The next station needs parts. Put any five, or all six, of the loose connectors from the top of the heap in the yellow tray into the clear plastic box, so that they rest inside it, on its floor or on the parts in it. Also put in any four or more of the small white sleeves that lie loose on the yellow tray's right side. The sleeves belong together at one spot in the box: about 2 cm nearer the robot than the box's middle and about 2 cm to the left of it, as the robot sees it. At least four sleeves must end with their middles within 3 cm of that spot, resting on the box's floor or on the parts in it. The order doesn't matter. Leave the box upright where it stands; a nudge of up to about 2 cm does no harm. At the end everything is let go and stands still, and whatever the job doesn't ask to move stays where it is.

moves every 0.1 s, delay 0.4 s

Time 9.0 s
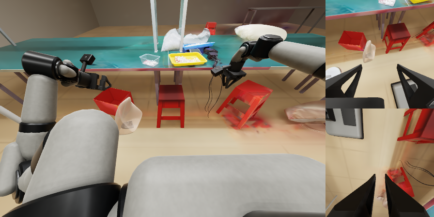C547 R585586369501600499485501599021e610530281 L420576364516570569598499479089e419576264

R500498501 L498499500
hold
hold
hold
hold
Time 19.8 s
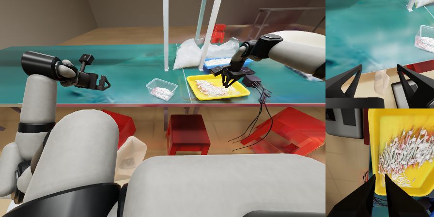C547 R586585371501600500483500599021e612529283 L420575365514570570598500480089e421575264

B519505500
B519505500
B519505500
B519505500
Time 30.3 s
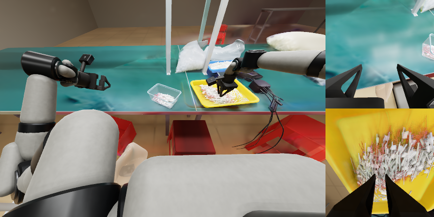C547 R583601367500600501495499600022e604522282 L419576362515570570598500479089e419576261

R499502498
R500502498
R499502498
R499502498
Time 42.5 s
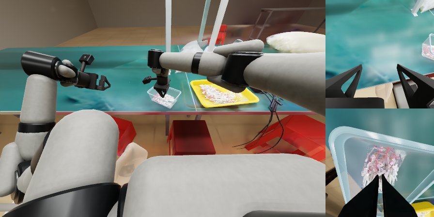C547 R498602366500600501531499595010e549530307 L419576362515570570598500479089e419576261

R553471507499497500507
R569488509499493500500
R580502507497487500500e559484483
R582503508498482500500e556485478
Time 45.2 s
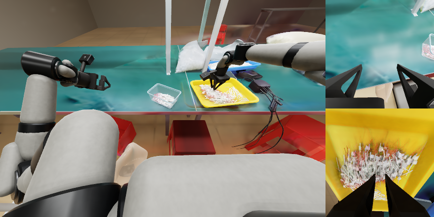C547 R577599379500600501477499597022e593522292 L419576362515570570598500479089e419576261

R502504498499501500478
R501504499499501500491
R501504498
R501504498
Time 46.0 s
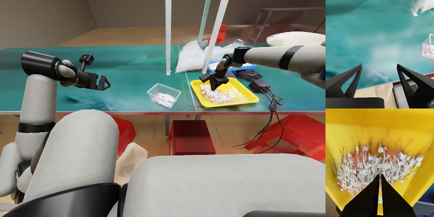C547 R577601379500600501478499597005e592522293 L419576362515570570598500479089e419576261

R501503498
R501493498
R501483498
R492464497500502500497
R483448497
R459456495500507500497
R442475492500512500497
R426493488498514501497
R422498488499516501497
R423497489500517501497
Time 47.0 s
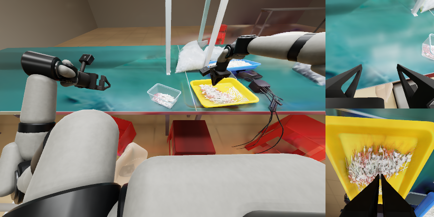C547 R573589379501600502483498598005e591518291 L419576362515570570598500479089e419576261

R422496489500517501497
R422498489500515501497
R421497490500513501497
R427505489499508501497
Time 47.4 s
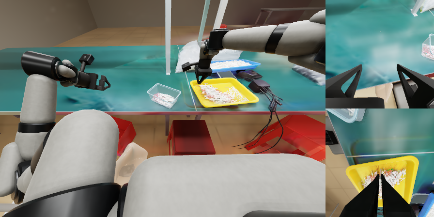C547 R547586375501600501507499600005e581515296 L419576362515570570598500479089e419576261

R432514488499504501497
R454528491
R474537495
R493532498
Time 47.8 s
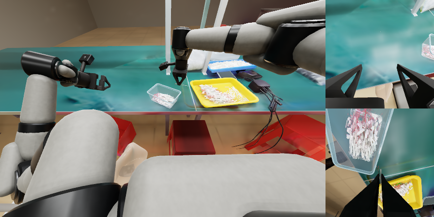C547 R518585371501600502528498596005e563517303 L419576362515570570598500479089e419576261

R500523499
R501508500
hold
R499497500
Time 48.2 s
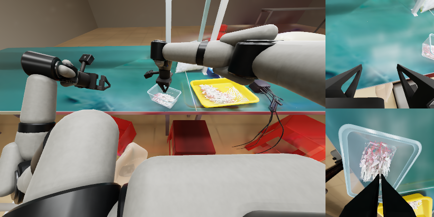C547 R501597368500600501530499595005e550525306 L419576362515570570598500479089e419576261

R499497501
R499497501
R499498500
hold
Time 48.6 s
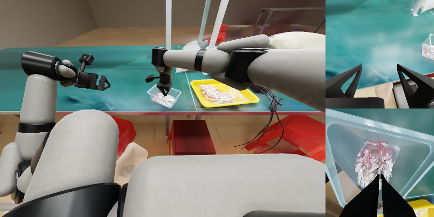C547 R502601368500600500531500595005e550528307 L419576362515570570598500479089e419576261

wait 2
R501498500500500500514
R501498500500500500508
R501489500500500500506
R501479500
R513467502499500500510
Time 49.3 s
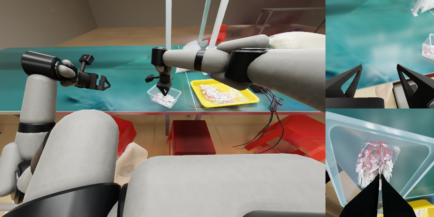C547 R501601368500600500531500595005e550528307 L419576362515570570598500479089e419576261

R525461504499500500510
R549472510500498500506
R564488512499495500500
R574501512498491500500
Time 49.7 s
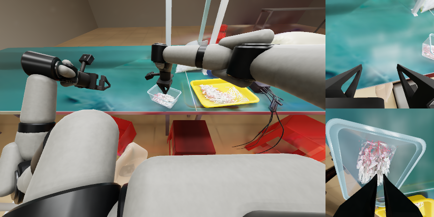C547 R502595369500600501531498595015e551525306 L419576362515570570598500479089e419576261

R575501513498487500500
R573500512498485500500
R573500512499484499500
R573501512499486499500
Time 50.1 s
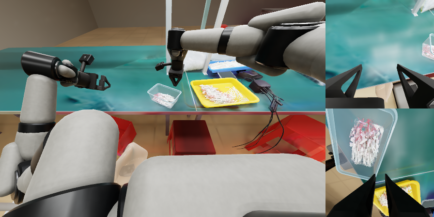C547 R520586374500600502524498597022e563517303 L419576362515570570598500479089e419576261

R575503511498488499500
R565508509498493500500
R554511507499497500500
R531517503
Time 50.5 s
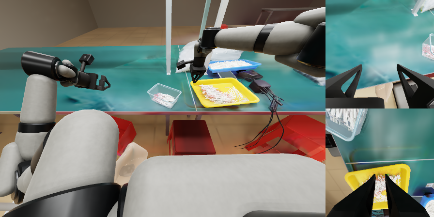C547 R548585380500600502501498600022e579516297 L419576362515570570598500479089e419576261

R514519499
R502512499
R499504500
hold
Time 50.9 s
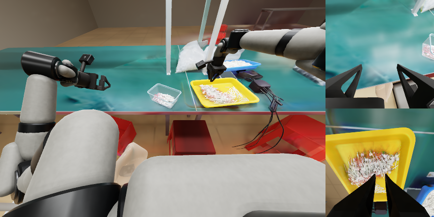C547 R573588385500600502493498600022e586518295 L419576362515570570598500479089e419576261

hold
hold
R500508501500500500500
R500517501500502500500
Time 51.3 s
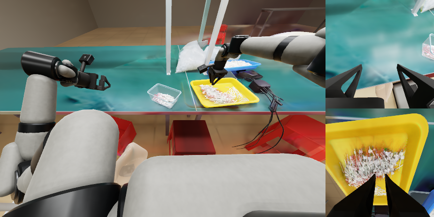C547 R575592384500600500493500600022e587521296 L419576362515570570598500479089e419576261

R499524499
R500526498499502500500
R501519499
R501514499
R500507499
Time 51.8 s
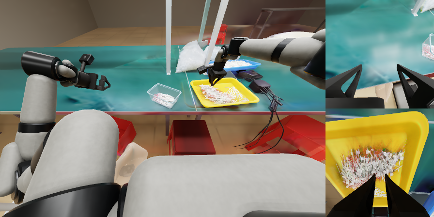C547 R574595385500600501493499600022e586522296 L419576362515570570598500479089e419576261

R500504499
R500504499500501499478
R500504499500501499478
R500504499499500500491
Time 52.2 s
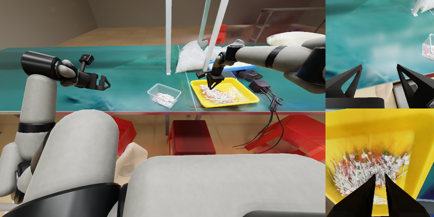C547 R575601385500600501495499600022e586525297 L419576362515570570598500479089e419576261

R500503498
R500503498
R500503498
R500503498
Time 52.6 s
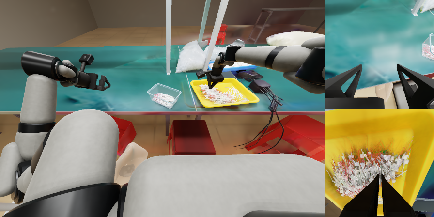C547 R575601385500600501496499600005e586525298 L419576362515570570598500479089e419576261

R500503498
R500503498
R500503498
R500493498
R500482498
R491463497
R483446496500502500496
R459455492501505500496
R441474487500508500496
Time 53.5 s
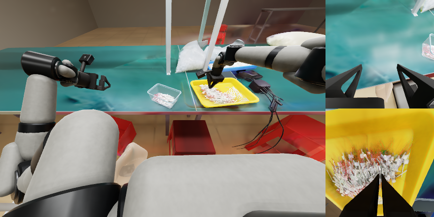C547 R575601385500600501496499600005e586524297 L419576362515570570598500479089e419576261

R427492483499509501496
R423496483500510501496
R424495484500511501496
R425495484500512501496
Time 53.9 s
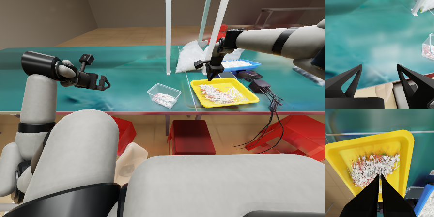C547 R565586383501600501502499600005e584517296 L419576362515570570598500479089e419576261

R424496483500510501496
R422495482500508501496
R427502483500506501496
R432511484500503501496
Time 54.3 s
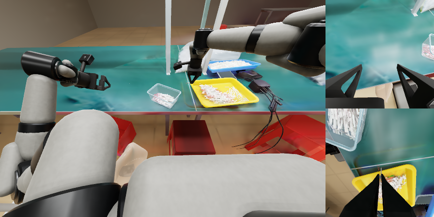C547 R537586376501600500519500598005e572516300 L419576362515570570598500479089e419576261

R454526487
R474537491
R494531498
R501521500
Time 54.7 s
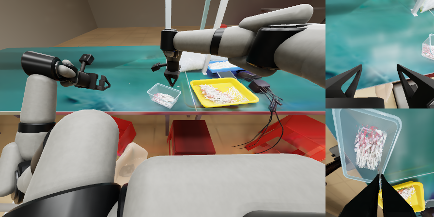C547 R508587370501600502530498595005e556519304 L419576362515570570598500479089e419576261

R501507501
hold
R498497501
R499497501
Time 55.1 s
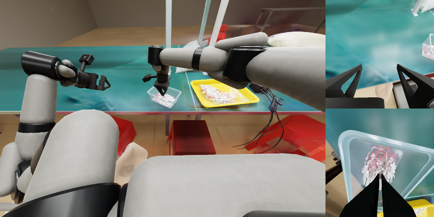C547 R499600367500600500530500595005e548528306 L419576362515570570598500479089e419576261

R499497500
R500497500
R500498500
hold
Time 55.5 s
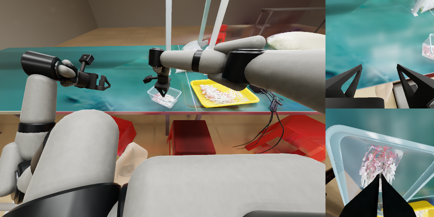C547 R499601367500600501530499595005e548529307 L419576362515570570598500479089e419576261

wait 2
R500498500500500500514
R500498500500500500508
R501488500499500500505
R502477500
R516465500
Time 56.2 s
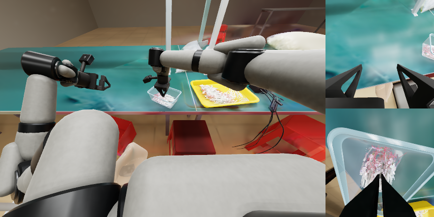C547 R499601367500600501530499595006e548528307 L419576362515570570598500479089e419576261

R531462498
R556474499
R572490499
R581501497499498499500
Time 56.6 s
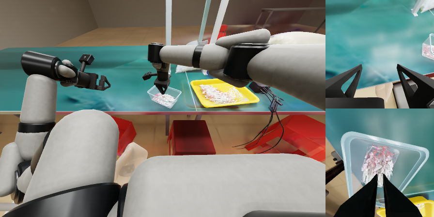C547 R499595367500600501530499595012e550525306 L419576362515570570598500479089e419576261

R581502498500495499500e557483475
R578500497500490500500e552482470
R577496498500487500500
R579497497500484499500
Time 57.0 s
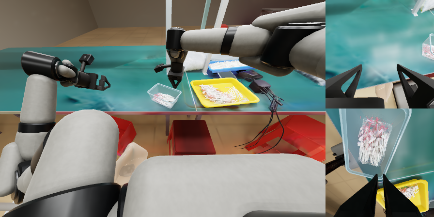C547 R519586366500600501528499596012e567517302 L419576362515570570598500479089e419576261

R579499495499482499500
R579500494499482499500
R579500494499483499500
R581503493498486499500
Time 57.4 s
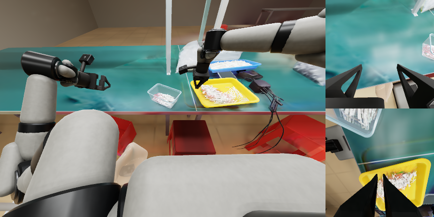C547 R549586366499600501511499599012e587512291 L419576362515570570598500479089e419576261

R580504492498487499500
R574503494499490499500e518512489
R569506493498494499500e514514494
R550515492497498499500
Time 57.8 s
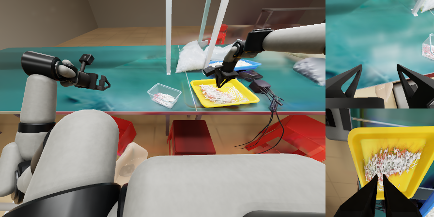C547 R579585365500600502484498599012e600510279 L419576362515570570598500479089e419576261

R534521492497500499500
R514518495
R505513499
R501506500
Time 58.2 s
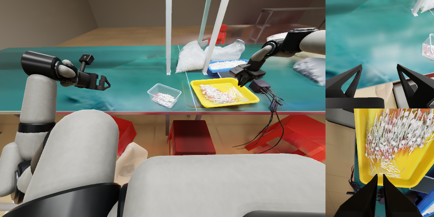C547 R607585365500600503472497596012e606514275 L419576362515570570598500479089e419576261

R500502500
hold
hold
R496508493500496500500
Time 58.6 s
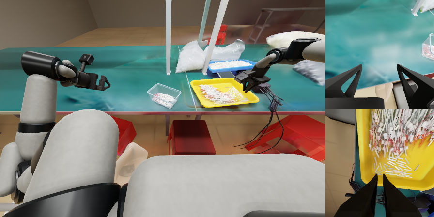C547 R613592363501600500472500596012e607517276 L419576362515570570598500479089e419576261

R492515485500493500500
R492524483499490500500
R497528486499490499500
R499523491499494500500
R500518494
R501508498
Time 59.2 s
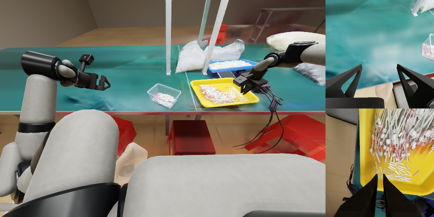C547 R610595360500600501465499594012e608517274 L419576362515570570598500479089e419576261

R501503499
hold
hold
hold
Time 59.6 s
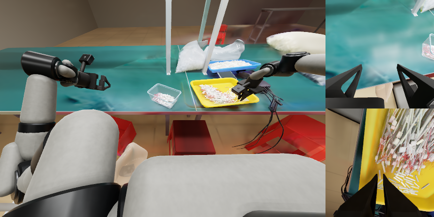C547 R610603358500600501459499591012e609520274 L419576362515570570598500479089e419576261

R501501499
hold
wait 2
R500503498
R500506496
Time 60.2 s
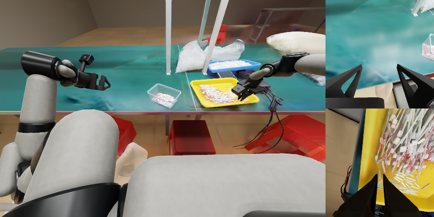C547 R610603358500600501459499591012e609520274 L419576362515570570598500479089e419576261

R500509496
R500509498
R500508499
R500507499
R500506498499500499489
R501505498499500499489
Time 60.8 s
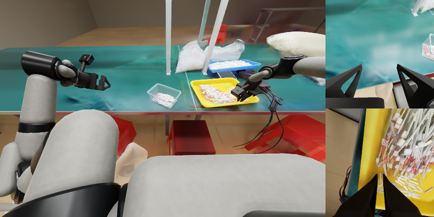C547 R610606357500600501458499591012e609520275 L419576362515570570598500479089e419576261

R500505499
R499504498
R500504498
R500504498
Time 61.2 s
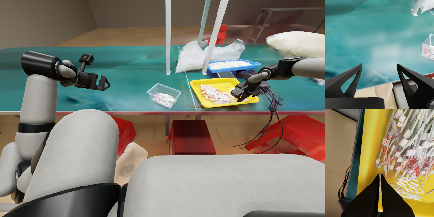C547 R610607357500600501458499591002e609521275 L419576362515570570598500479089e419576261

R500504498
R500504498
R500504498
R500504498
R500502498499501500514
R500499498499501500511
R500493498499501500508
R500487498
R501489498
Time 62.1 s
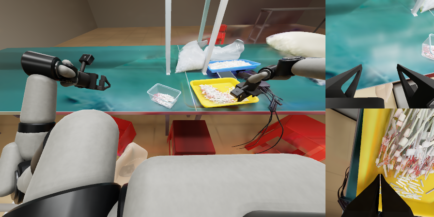C547 R610607358500600502458499591003e609521275 L419576362515570570598500479089e419576261

R501492500
R500497499
R499497499
R499497499
